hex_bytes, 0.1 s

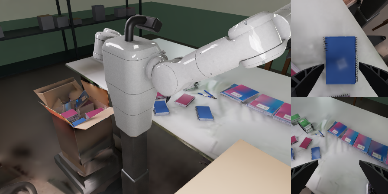R 546 330 874, 16 81 57, 96 0 -28, 89. L 90 719 1141, 3 98 -18, -99 0 -15, 88. Camera 779, 0 52 86, 100 0 0

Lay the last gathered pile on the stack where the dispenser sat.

80080080080080080000080E806828800800800000
